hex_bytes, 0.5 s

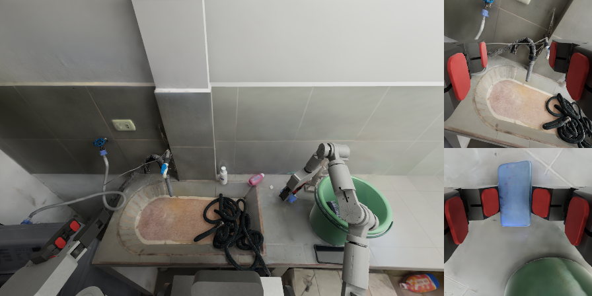R 400 1060 643, -7 99 12, 84 0 54, 27. L -498 677 313, 0 36 93, 95 -29 11, 106. Camera 1109, -1 71 70, 100 2 0

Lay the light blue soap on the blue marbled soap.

7F37B385B8177F97DBD5B800800800800800800000
